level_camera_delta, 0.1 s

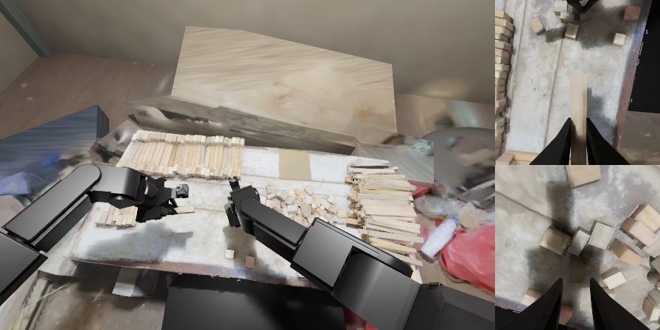R -6 690 208, 0 100 2, 93 -1 35, 28. L -199 580 198, 35 94 2, 8 0 -100, 15. Base. Camera 756, 1 86 51, 100 -1 0

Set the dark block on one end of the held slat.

R497509492498501501501 L500500500500500500485 B500500500
